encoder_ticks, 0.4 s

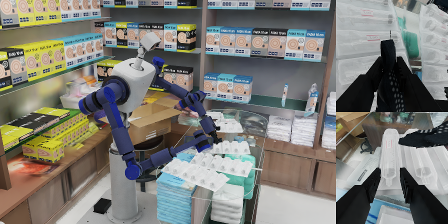R joints -38 76 66 -93 72 94 -63, 499 -63 23, -14 75 -64, 98 19 1, 26. L joints 1 92 -9 -92 -32 85 -93, 587 0 49, 57 -22 -79, 0 -96 27, 19. Base. Camera 860 -1647 827, -31 89 -34, 94 33 0
1611,2917,2800,992,2872,3118,1332,26,2058,3093,1943,1005,1688,3017,989,19,0,0,2048

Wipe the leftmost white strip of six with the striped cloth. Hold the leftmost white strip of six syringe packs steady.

1611,2917,2800,992,2872,3118,1331,19,2045,3088,1907,1098,1668,2957,1069,0,0,0,2048
